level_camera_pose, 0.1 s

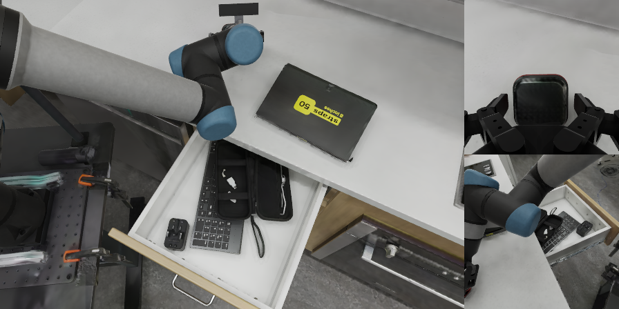R 7 599 682, -6 61 79, 100 1 7, 85. Camera 653, 0 89 45, 100 0 0
R502650421494561579600501507085

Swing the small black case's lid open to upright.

R501649421496581559600500507085
